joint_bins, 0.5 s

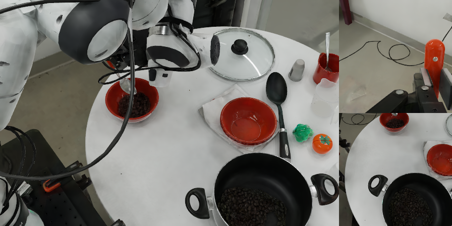R joints -7 35 17 -117 54 110 33, 446 277 213, -41 80 -43, 89 46 0, 15. Camera 68 -480 1072, 36 46 -81, 79 -62 0

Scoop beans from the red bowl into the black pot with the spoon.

127 128 129 128 127 128 128 0
